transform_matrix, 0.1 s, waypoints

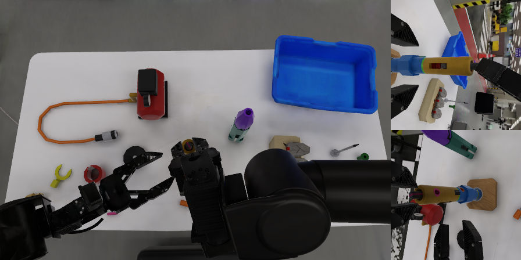R 423 18 284, 50 15 -85, -28 96 0, 24. L 394 77 178, 49 -83 -26, -86 -51 0, 60. Camera 302 -1 849, 27 1 -96, 0 -100 -1
right matrix: -0.817 -0.284 0.502 0.423 -0.242 0.959 0.150 0.018 -0.523 0.001 -0.852 0.284; gripper: 0.024
left matrix: 0.133 -0.859 0.494 0.394 -0.221 -0.512 -0.830 0.077 0.966 0.001 -0.258 0.178; gripper: 0.060

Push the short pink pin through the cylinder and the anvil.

right matrix: -0.817 -0.284 0.502 0.421 -0.241 0.959 0.149 0.017 -0.524 0.000 -0.852 0.287
left matrix: 0.144 -0.864 0.482 0.391 -0.256 -0.503 -0.826 0.081 0.956 -0.004 -0.294 0.177; gripper: 0.026
